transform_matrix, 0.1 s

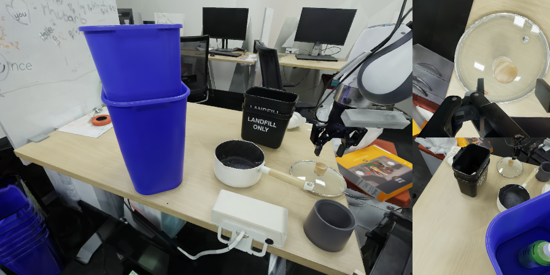R 406 -101 108, 1 0 -100, 66 75 0, 64. Camera 260 508 465, 66 -54 -53, -62 -78 2
matrix: -0.748 0.664 0.010 0.406 0.664 0.748 -0.004 -0.101 -0.010 0.003 -1.000 0.108; gripper: 0.064

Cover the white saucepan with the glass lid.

matrix: -0.748 0.663 0.010 0.408 0.663 0.748 -0.003 -0.100 -0.010 0.005 -1.000 0.087
